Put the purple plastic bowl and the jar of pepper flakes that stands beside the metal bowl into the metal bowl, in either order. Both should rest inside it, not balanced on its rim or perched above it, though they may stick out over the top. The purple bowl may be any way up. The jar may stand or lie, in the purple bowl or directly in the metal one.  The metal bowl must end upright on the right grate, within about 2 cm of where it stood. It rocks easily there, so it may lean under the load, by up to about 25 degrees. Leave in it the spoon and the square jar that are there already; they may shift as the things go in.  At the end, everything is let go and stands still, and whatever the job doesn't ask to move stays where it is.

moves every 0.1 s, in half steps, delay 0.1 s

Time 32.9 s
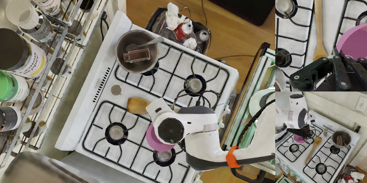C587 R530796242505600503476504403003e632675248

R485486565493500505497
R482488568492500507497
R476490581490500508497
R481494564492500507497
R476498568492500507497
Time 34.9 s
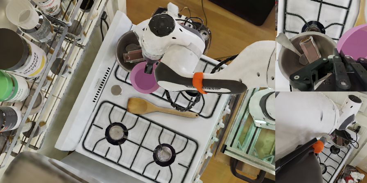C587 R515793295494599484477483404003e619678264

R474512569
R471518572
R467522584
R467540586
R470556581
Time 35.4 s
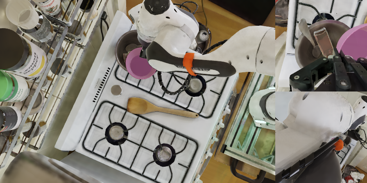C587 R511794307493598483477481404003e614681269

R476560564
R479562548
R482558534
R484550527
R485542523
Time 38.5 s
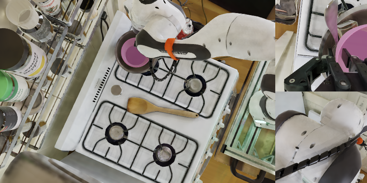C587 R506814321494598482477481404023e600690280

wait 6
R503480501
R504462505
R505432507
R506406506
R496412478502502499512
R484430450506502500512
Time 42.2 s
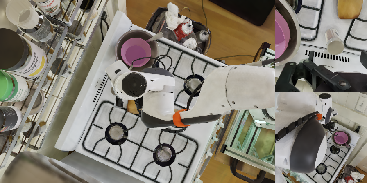C587 R487806271483598503478499403086e601685261

R484508497
R485506499
R485504499
R485504499
R487504498
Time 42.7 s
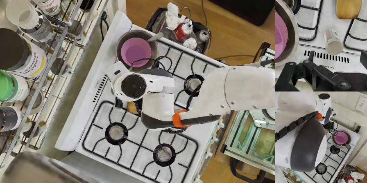C587 R486806271483598503477499403086e601685261

R489504500
R496504499
hold
hold
R504498501
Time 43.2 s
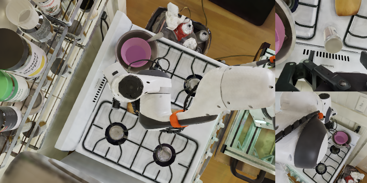C587 R484807270483598504476499403086e599687261

R505496502
R505496502
R505498502
R504498501
R504498501
R503496501
R503496501
R503496501
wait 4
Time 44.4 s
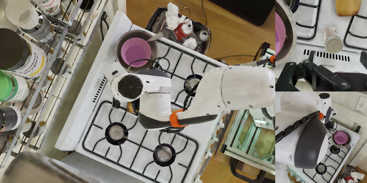C587 R484807271483599504475499403086e599687261

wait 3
R498528501
R496552499
R492570501
R484582502
R480574503
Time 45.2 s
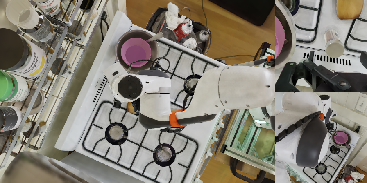C587 R485811270485599504476500403086e597688262

R478562504
R479546506
R477532506502502506500
R479520506502502506500
R478514504502502506500
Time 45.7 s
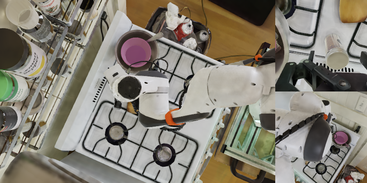C587 R485820270485599503477500403086e593691263

R478512504502504506500
R480512503501504504500
R480512503501504504460
R482512502501502504460
R487510500501502502460
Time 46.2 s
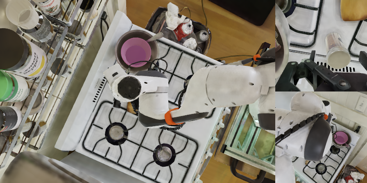C587 R484820271484599504477500403083e592692263

R491506499501500502460
R496500499500500500460
R500496500500500500460
R503496501500500500460
R503496501500500500460
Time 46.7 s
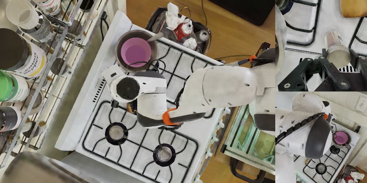C587 R482822271483598504476500403046e590693262

R504496501500500500460
R504496499
R504496499
R504496499
R504496499
R504488499
R504478499
R506458500
R510442498
R514422497
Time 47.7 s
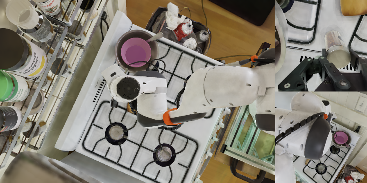C587 R481819271482598505476500403046e592692262

R519408495
R521410493
R520420491
R520448491494500496490
R517474489494500496490
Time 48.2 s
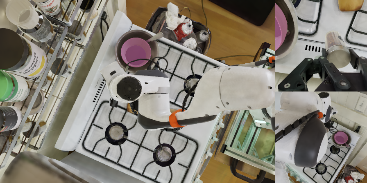C587 R482806272482598507476502403046e598687261

R516492490494498496490
R514502491494498496490
R512502491494498496490
R512502491495498498490
R511500494
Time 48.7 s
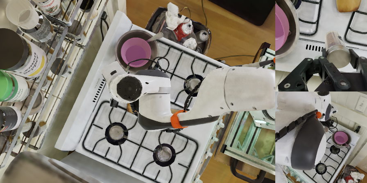C587 R483803271483598506475501403046e600686260

R508500497
R506498500
R504496501
R503496501
R502496499
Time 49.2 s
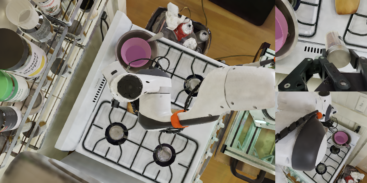C587 R484803271483598504476500403046e600686261

hold
hold
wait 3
R503480508
R505460515497500499490
R511432524
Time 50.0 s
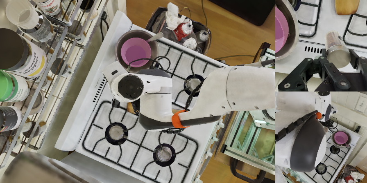C587 R484802271483598504476500403046e601685261

R512410532496500499490
R518398551494500500490
R526394567494500500490
R531422580494500500490
R536450587
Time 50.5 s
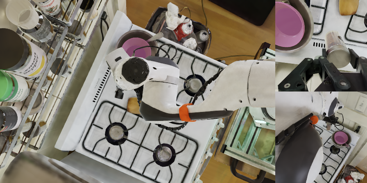C587 R489786279484599501476497403046e610681261

R536474587496498499490
R525492563
R525504563496500499490
R528512566
R534516577496500499490
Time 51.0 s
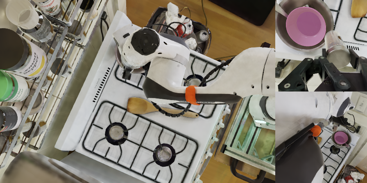C587 R495781293484599498476494403046e615679263

R527512563
R525528557
R519544548
R515552541
R504560535
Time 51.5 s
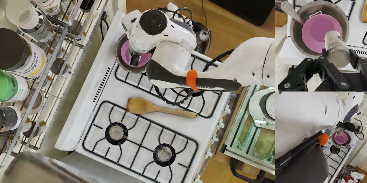C587 R502785304486599495476492403046e615679265

R495562527
R488558521
R485548518
R485540516
R485534516
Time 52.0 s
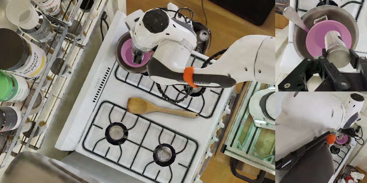C587 R504794306486599495476492403046e613680267

R485530516
R485530516
R484528514
R484528514
R484526514
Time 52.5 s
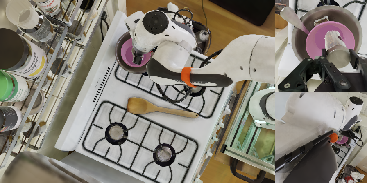C587 R504798306486599495476492403046e612681267

R484522514
R484516514
R484512514
R484510514
R484510514
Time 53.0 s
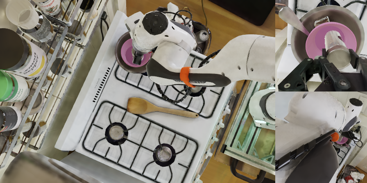C587 R504800306486599495476492403046e611682268

R484510514
R487510511
R490508508
R492502503
R494498500
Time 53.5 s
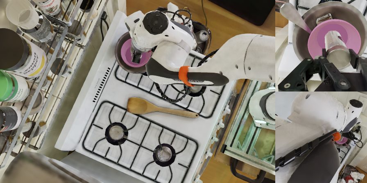C587 R503801308484599496476492403046e610682268

R496498499
R496498499
R496498499
hold
hold
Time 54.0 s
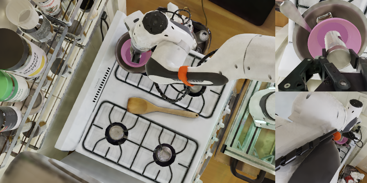C587 R502801308484599496476492403046e609682269

hold
hold
hold
R502500499500500500522
R502500499500500500522
R502500499500500500522
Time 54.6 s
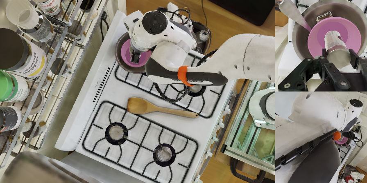C587 R502801308484599496476492403049e609682269

R504500499500500500515
R504502499499500498505
R504502499
R504502499
R504502499
R504502499
hold
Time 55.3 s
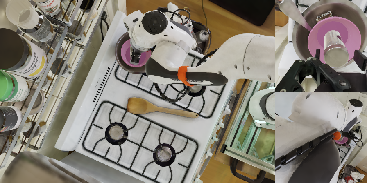C587 R502801308484599496476492403067e609682269

hold
hold
R500486500
R503474501
R504452501
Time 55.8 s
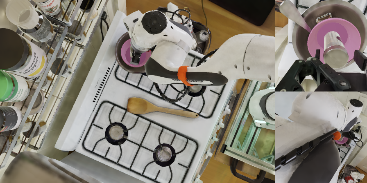C587 R502801308485599496476492403067e609682268

R509432501
R521414499501500502513
R533406497501500502513
R540416494501500502516
R544430493501500502507
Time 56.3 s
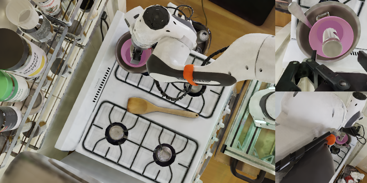C587 R503790308485599496476492403080e614680266

R536458493501500502506
R528480496
R522496496
R516502498
R515502499
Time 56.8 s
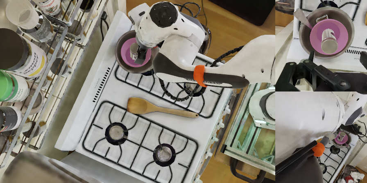C587 R506782308484599496476492403086e620678264

R513500500
R511498500
R508496499
R504496501
hold
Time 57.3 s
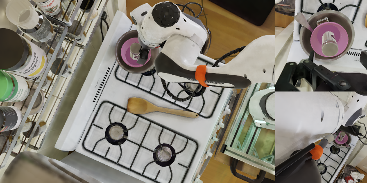C587 R509783308485599495476492403086e621677263

hold
R494502500
R494502500
R496502499
R496502501
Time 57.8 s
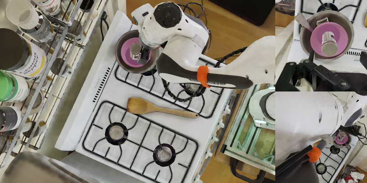C587 R509782307484599496477492403086e622677263

R496502501
R496502501
hold
hold
hold
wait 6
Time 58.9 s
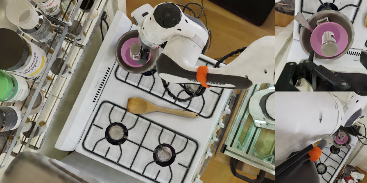C587 R509783307484599496477492403086e621677263

hold
hold
hold
hold
hold
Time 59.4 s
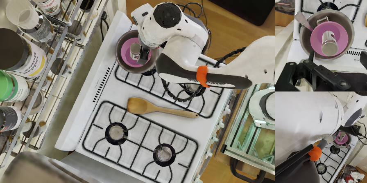C587 R508782308484599496477492403086e621677263

hold
hold
hold
hold
hold
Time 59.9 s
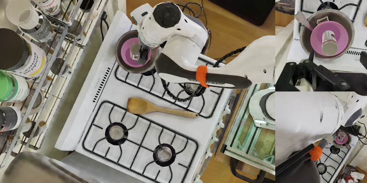C587 R508783308484599496477492403086e621677263

done
